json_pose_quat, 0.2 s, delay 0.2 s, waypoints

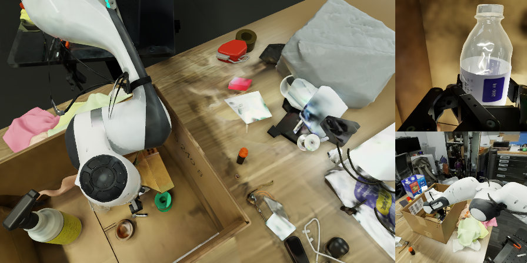R 678 175 40, -23 -12 -97, 89 38 -26, 56. Camera 876 348 739, -45 3 -89, 7 100 0
{"arm": {"position": [0.678, 0.175, 0.040], "rotation": [0.063, -0.546, -0.827, 0.114], "gripper": 0.056}}

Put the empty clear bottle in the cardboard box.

{"arm": {"rotation": [0.064, -0.544, -0.830, 0.111], "gripper": 0.082}}
